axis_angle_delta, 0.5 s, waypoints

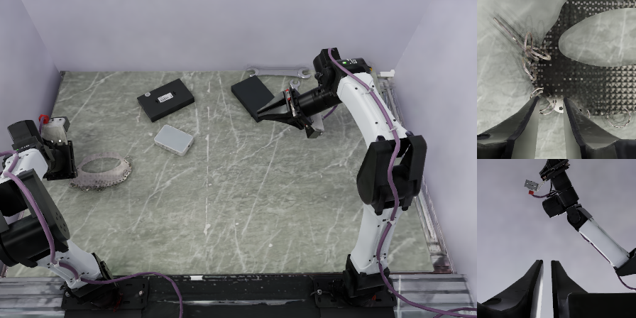R 366 -78 250, -6 82 -57, -99 -12 -7, 7. L 317 443 53, 54 1 -84, 9 -99 4, 20. Camera -177 10 952, 51 -3 -86, -1 -100 3

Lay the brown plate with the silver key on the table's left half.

right position: 0.0 0.0 0.0; rotation: -0.67 -0.65 0.35 0.1; gripper: 0.7
left position: 1.0 -0.5 8.7; rotation: 0.46 -0.88 -0.07 6.1; gripper: 2.0
